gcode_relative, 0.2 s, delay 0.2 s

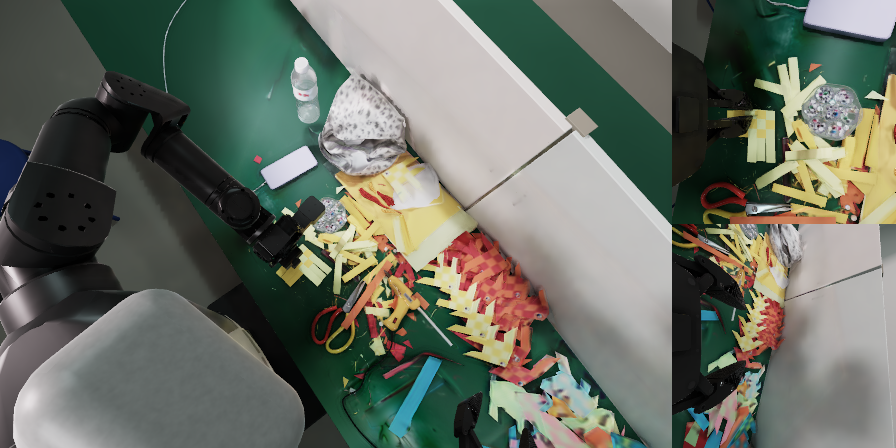R 381 -333 241, 78 23 -58, 28 -96 -1, 92. L 210 165 14, 0 -1 -100, 22 -98 1, 8. Camera 233 -11 940, 14 19 -97, 81 -58 0

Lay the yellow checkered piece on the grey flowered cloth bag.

T2 G91 G1 X-0.6 Y0.6 Z30.4 A-0.2 B0.0 C-0.1 S0.0
